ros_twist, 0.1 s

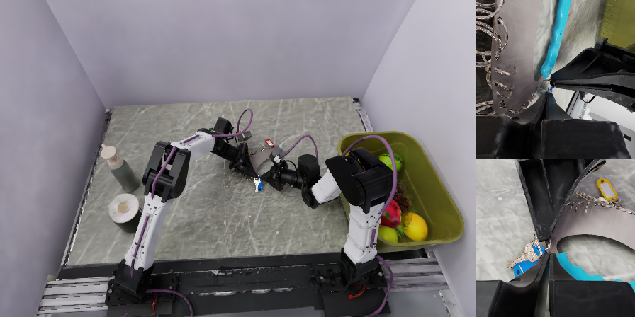R 355 -87 32, 50 82 -29, 85 -52 -1, 2. L 374 -53 32, -23 -84 -49, -15 -47 87, 2. Camera -141 19 881, 57 -2 -82, -6 -100 -2

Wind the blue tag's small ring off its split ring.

right_twist: {linear: {x: 0.000, y: 0.000, z: 0.000}, angular: {x: 0.00, y: 0.00, z: 0.00}}
right_gripper: {position: 0.000}
left_twist: {linear: {x: -0.004, y: 0.003, z: 0.001}, angular: {x: 0.00, y: 0.00, z: 0.00}}
left_gripper: {position: 0.000}
